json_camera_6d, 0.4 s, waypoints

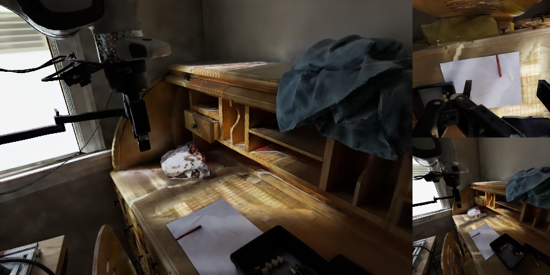R -137 12 519, 10 92 37, -39 -31 87, 75. Camera 529, -6 -92 -39
{"arm": {"position": [-0.137, 0.012, 0.519], "rotation": [-0.914, 0.235, -0.330, -0.392, -0.307, 0.867], "gripper": 0.075}}

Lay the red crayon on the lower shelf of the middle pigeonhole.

{"arm": {"position": [-0.105, 0.077, 0.578], "rotation": [-0.903, 0.343, -0.258, -0.393, -0.416, 0.820], "gripper": 0.059}}
